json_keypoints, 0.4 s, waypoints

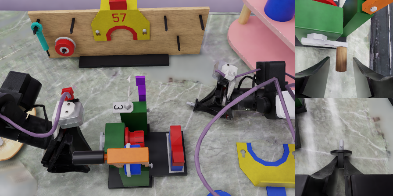R 385 -150 27, 24 91 -34, 97 -26 0, 10. L 205 131 108, -12 -87 -48, -94 -5 33, 44. Camera 5 -10 706, 51 1 -86, 1 -100 -1
{"right": {"points": [356.2, -258.8, 67.7, 370.7, -146.0, 26.7, 399.4, -153.6, 26.6]}, "left": {"points": [220.1, 235.2, 164.9, 175.3, 129.2, 118.4, 235.3, 132.3, 97.1]}}

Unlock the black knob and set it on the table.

{"right": {"points": [356.1, -258.9, 67.5, 351.5, -141.0, 26.5, 418.4, -158.7, 26.3]}, "left": {"points": [220.3, 235.0, 165.2, 175.6, 129.1, 118.4, 235.4, 132.2, 97.3]}}
